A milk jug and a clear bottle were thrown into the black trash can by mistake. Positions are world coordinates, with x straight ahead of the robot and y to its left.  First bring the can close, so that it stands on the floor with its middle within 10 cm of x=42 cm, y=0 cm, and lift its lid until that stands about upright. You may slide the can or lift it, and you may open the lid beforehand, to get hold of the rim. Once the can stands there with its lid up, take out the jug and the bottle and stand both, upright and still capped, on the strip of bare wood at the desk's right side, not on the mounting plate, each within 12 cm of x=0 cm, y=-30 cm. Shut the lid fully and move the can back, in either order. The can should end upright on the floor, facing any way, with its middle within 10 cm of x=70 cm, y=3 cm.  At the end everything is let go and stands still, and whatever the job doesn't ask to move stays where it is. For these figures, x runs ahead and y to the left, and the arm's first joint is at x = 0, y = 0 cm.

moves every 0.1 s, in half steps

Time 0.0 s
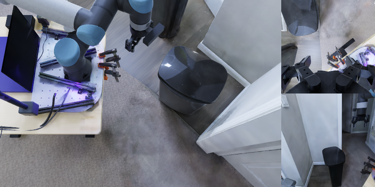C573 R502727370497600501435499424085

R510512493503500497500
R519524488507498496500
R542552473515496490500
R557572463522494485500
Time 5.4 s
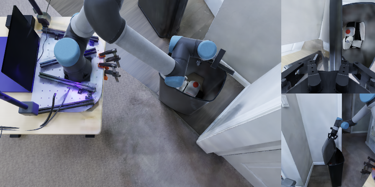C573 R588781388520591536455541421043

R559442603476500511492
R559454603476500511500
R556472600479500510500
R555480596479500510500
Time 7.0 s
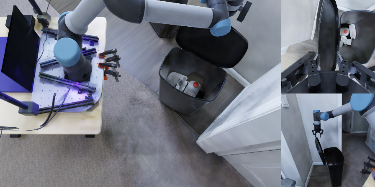C573 R605761420504600509452510413044

R443526391492500503506
R440544386493500502500
R442568387
R445580395
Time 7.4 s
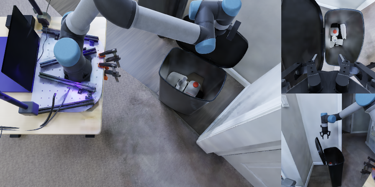C573 R593773398502600505452505413049

R451590404
R451592406
R454594406
R451598406
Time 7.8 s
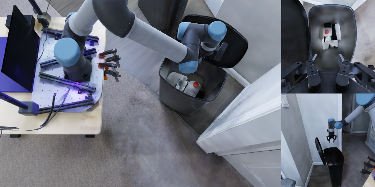C573 R584791381503600504452505413049

R451602406
R450604408
R454608412
R455612416
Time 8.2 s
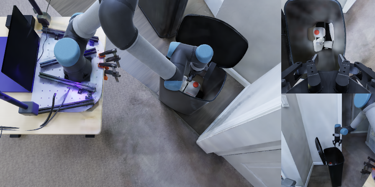C573 R575811365503600504452505413049

R463606432
R469598443
R481572465
R487552476
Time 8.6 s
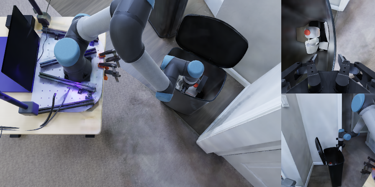C573 R570827356503600504452505413049

R496522490
R497508494
hold
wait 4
R500516494
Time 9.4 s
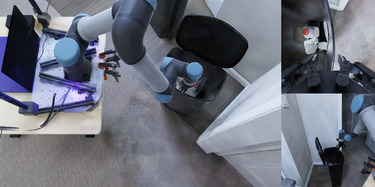C573 R569829355503600504452505413049

R498532493
R497560492
R497576492
R498582493
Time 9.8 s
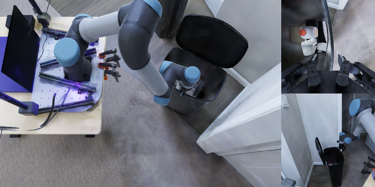C573 R569840353503600504452505413049

R498574496
R501560499
R501552499
R501530499500500500460
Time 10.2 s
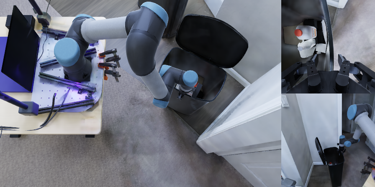C573 R569850353503600504452505413049

R500514500500500500460
R500502500500500500460
R500502500500500500468
R500502500500500500484
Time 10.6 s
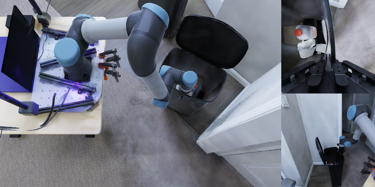C573 R569851353503600504452505413007

R500502500499500501493
R500502500499500501493
R500502500500500500493
hold
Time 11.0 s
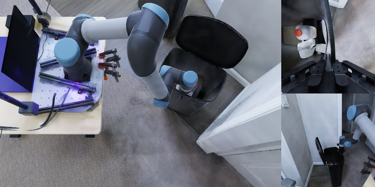C573 R569851353503600504452505413007

hold
hold
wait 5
R500492506
R503482511
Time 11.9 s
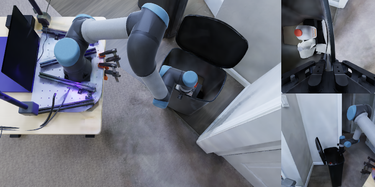C573 R569851353503600504452505413007

R509472517
R513464518
R516458518
R517456517
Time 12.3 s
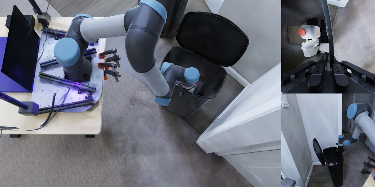C573 R569847357502600505451505413007

R519452515
R519448515
R516444512497498497493
R512444508
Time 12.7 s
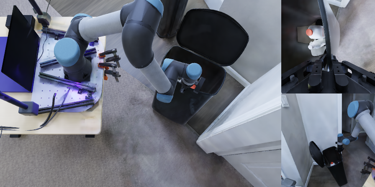C573 R570840360501600504452504412009

R493456510498488496491
R479466513501480496491
R455476524501466496490
R446480528501460496490
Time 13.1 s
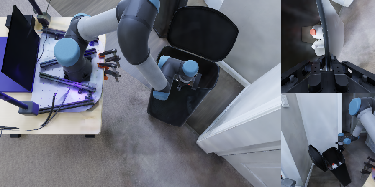C573 R563838363500600505465505406010

R433484533500454494490
R433484533498452496490
R432484534498452496490
R432484534500452497490
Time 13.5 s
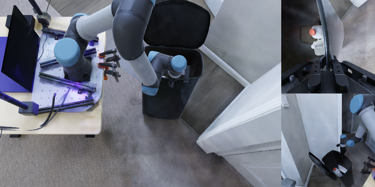C573 R548838369498600505494505400010

R436486533501456496490
R440486531501458496490
R458488524500468494490
R472488518498476496490
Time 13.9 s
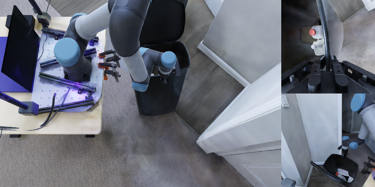C573 R536838374497600505518506402010

R493488507498488496490
R503486503500494497490
R511486500
R511488500
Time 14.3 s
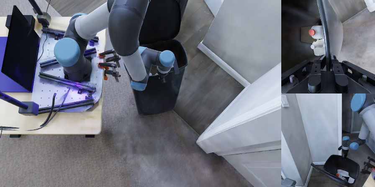C573 R534837375497600505522506403010

R513488498
R513488498
R510488498
R507492498
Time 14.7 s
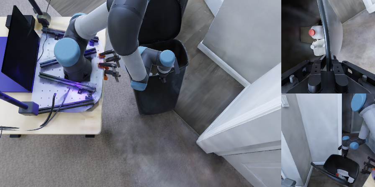C573 R535836375498600505522506403010

R506496500
hold
hold
hold
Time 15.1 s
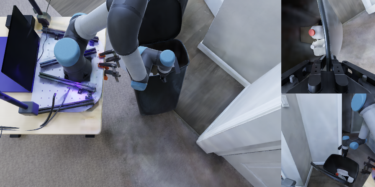C573 R536836375498600505522505403010

hold
R501506496
R501512493
R503516489
R500518489
R500514492500500500514
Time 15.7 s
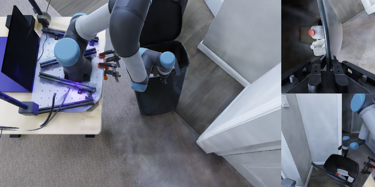C573 R537838373499600505522505403010

R497510497500500500514
R499506499500500500514
R497506500501500501506
R494508500
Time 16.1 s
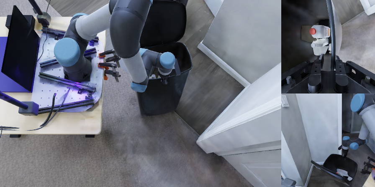C573 R537838373500600505522505403024

R493508502
R494506500
R494504500
R496504499
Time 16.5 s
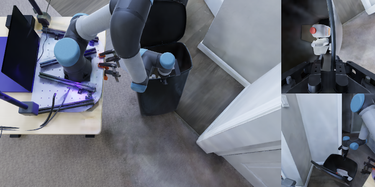C573 R537839373499600506522506403024

R497504500
hold
R501504487
R504506476
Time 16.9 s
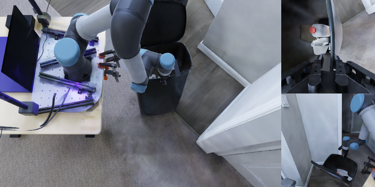C573 R536839373499600506522506403024

R510510452
R514514436
R518518420
R519520419
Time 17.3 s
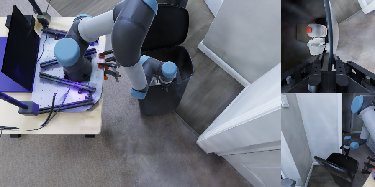C573 R539842360499600506522506403024

R519520419
R518522420
R516522425499500501507
R517524427499500501507
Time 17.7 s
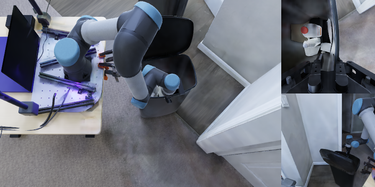C573 R543846346499600505522505403028

R513522437500500500521
R511520445500500500514
R509514456500500500524
R512510461499500499512
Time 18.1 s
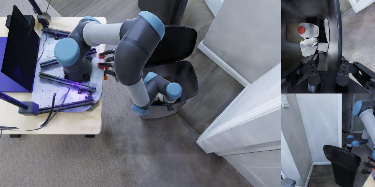C573 R544849336498600505522505403051

R507506479500500500510
R503504491
hold
hold
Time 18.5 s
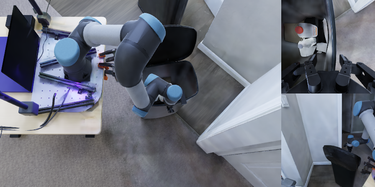C573 R545849334498600505522506403056

hold
R501486499
R501472499
R500442500
R499422504499504499500
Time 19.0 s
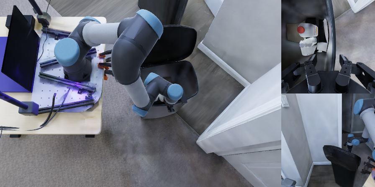C573 R545844335498600505522506403056

R495424520497510503500
R490440534497518506500
R479468566496530513500
R470484587493540516500
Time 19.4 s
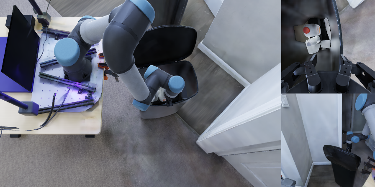C573 R543835340495600505512505401056

R462504613493550521500
R458514620492554523500
R462538610492548520500
R467558593493540516500
